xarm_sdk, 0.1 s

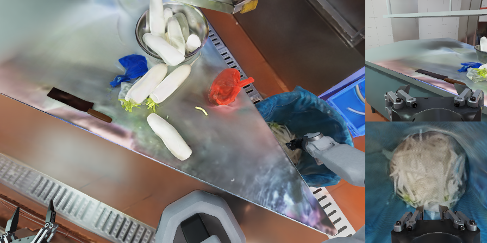R 187 -698 -306, 18 -18 -97, 0 98 -18, 31. L 420 330 197, 93 -26 -27, -27 -96 1, 90. Camera 282 -60 770, 27 -14 -95, -47 -88 0
right.set_servo_cartesian([187.1, -698.2, -306.3, -169.5, 10.2, -178.3])
right.set_gripper_position(292)
left.set_servo_cartesian([420.0, 329.9, 196.7, 177.0, -74.4, -12.6])
left.set_gripper_position(850)

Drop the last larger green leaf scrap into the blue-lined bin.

right.set_servo_cartesian([195.7, -689.1, -281.2, -169.5, 9.8, -177.2])
right.set_gripper_position(298)
